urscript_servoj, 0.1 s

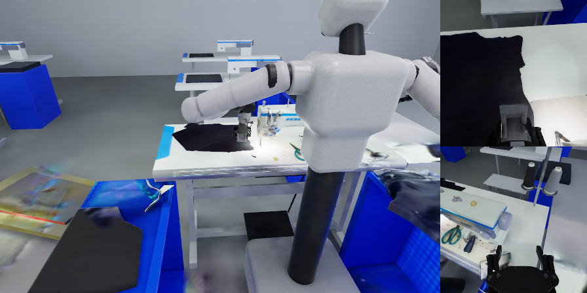R joints -54 29 79 -126 33 43 67, 259 -432 277, 77 30 -57, 36 -93 -2, 70. L joints -33 60 58 -111 -107 36 54, 422 247 42, 42 -3 -91, -6 -100 0, 50. Camera -759 459 645, 87 -7 -48, -8 -100 0
servoj([-0.9360, 0.4999, 1.3744, -2.1949, 0.5741, 0.7437, 1.1720]) # right
rq_move(0) # right
servoj([-0.5828, 1.0495, 1.0192, -1.9361, -1.8747, 0.6370, 0.9407]) # left
rq_move(74) # left

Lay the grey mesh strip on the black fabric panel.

servoj([-0.5691, 1.0502, 1.0278, -1.9287, -1.8541, 0.6237, 0.9259]) # left
rq_move(114) # left
